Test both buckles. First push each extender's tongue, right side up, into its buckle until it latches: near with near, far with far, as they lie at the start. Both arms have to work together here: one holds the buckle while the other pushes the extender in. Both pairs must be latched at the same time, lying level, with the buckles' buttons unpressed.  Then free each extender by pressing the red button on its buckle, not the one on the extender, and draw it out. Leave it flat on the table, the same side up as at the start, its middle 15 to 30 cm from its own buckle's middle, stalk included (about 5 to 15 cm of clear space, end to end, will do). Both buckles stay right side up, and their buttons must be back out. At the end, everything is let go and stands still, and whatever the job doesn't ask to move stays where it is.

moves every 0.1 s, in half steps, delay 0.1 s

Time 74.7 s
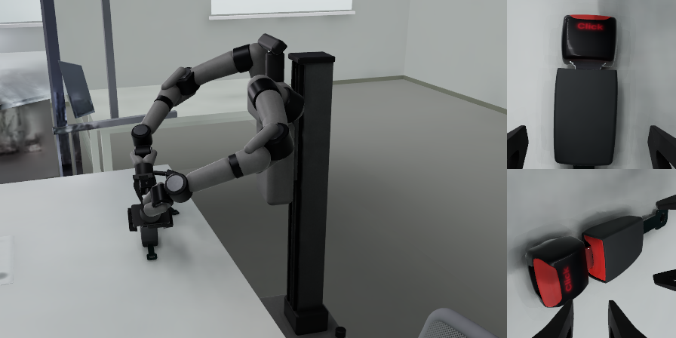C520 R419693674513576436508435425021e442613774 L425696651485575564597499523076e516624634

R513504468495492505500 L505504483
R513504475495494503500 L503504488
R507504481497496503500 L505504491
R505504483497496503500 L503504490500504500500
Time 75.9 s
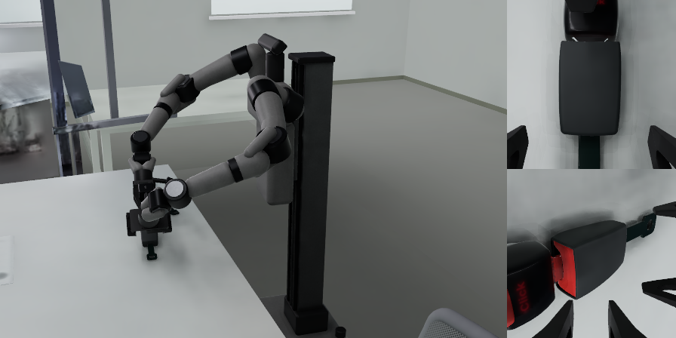C520 R420694666513574434515433427021e442617768 L426697647486575565598499521076e514626634

R504502501
R504502499
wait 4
R505508497 L499514512
R508516494499498502500 L496526522
R511518490 L494530529
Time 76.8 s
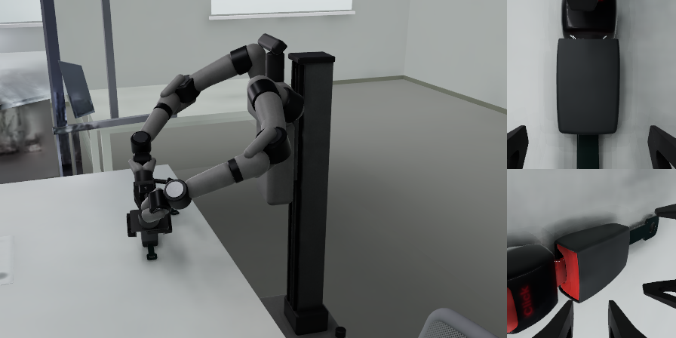C520 R421695666514575435516433427021e442618768 L425699648486575564598500521076e514627634

R508510492 L497520520
R499508496 L498514516
R492508498 L496512514
R497510497 L497514518
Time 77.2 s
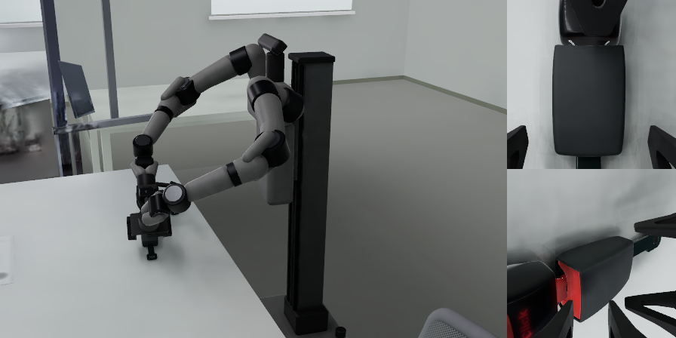C520 R423698666514575435517433427021e443620767 L425702651486575564598500521076e513629635

R499506496 L497516518
R500506494 L498514516
R497506495 L496514514
R499506496 L498514514
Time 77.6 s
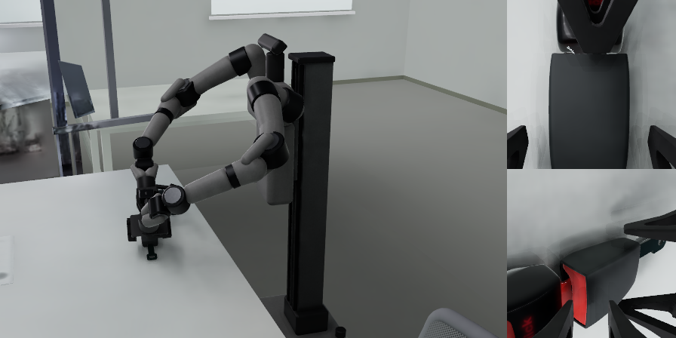C520 R423699665514575435517434427021e443621766 L424705653487575565598500521076e513630635

R499502496 L499510510
R497500495 L501506504500500500460
R497498497 L499502504498500499460
R497498497 L499500504500500500460
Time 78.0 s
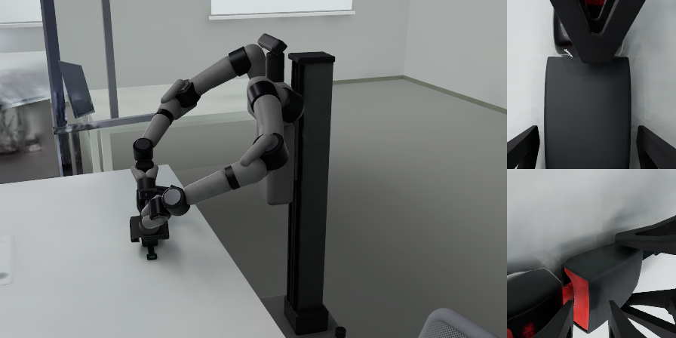C520 R423700665514575435517434427021e443621766 L424705654487575565598499521048e513631636

R497498497 L499500504500500500460
R497498497 L499500504500500500460
L499500502500500500460
hold
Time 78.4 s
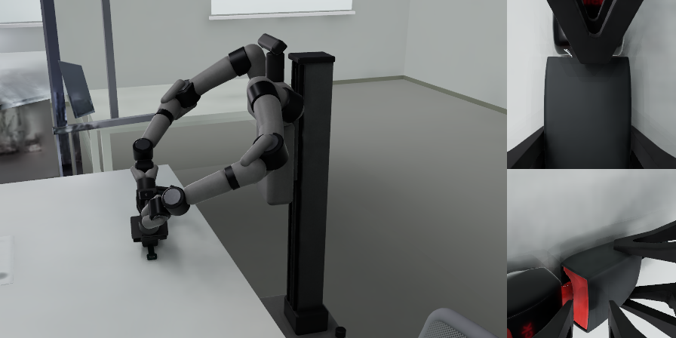C520 R423700665514574435517433428021e443621765 L424705654487575564598499521048e513631636

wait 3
R498502499
R498506499
R500506500
hold
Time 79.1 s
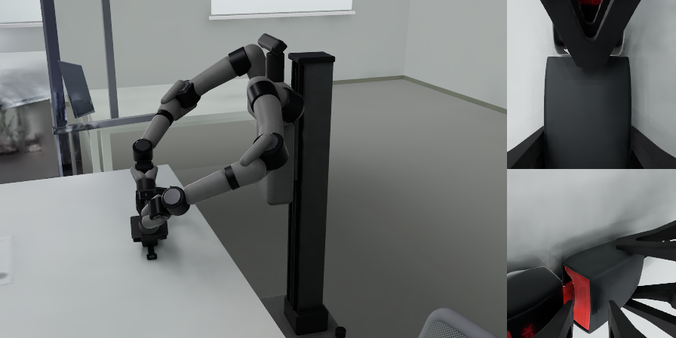C520 R422701665514574435516433427021e443622765 L424705654487575564598499521048e513631636

R502500492
R504500486
R504498485
R504498485
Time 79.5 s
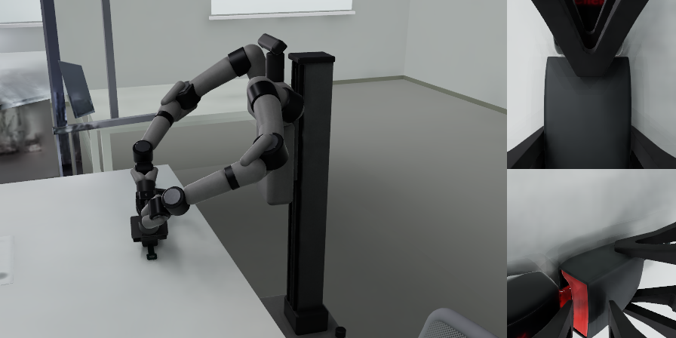C520 R423701663514574434517433428021e443623764 L424705654487575564598499521048e513631636

R504498485
R507496481
R509496484
R507496489
